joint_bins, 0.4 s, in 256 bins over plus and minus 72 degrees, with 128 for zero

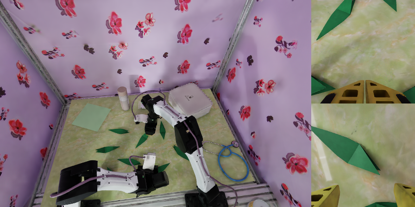R joints 30 132 115 -69 -12 -53, 388 -41 69, -4 21 -98, 99 -9 -6, 57. L joints -80 108 57 -18 -49 -60, 189 -37 50, 78 -10 -62, -16 -99 -5, 0. Camera -104 -51 902, 64 -4 -77, -6 -100 0

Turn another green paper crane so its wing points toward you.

141 134 137 119 140 78 159 128 128 128 129 128 128 0
